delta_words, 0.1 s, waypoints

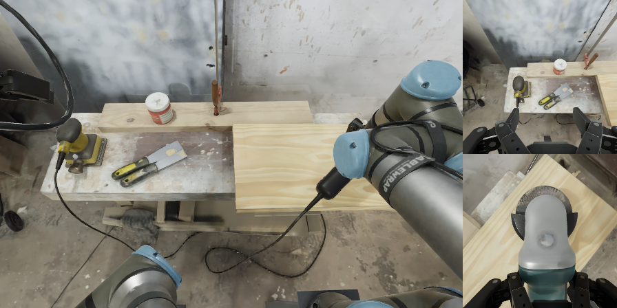R 376 602 350, 13 99 11, 66 0 -75, 65. L -342 326 291, -2 87 49, 100 1 2, 88. Camera 751, 1 87 50, 100 -2 0

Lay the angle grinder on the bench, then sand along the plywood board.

R up 4 away 2 ccw 1 close 40
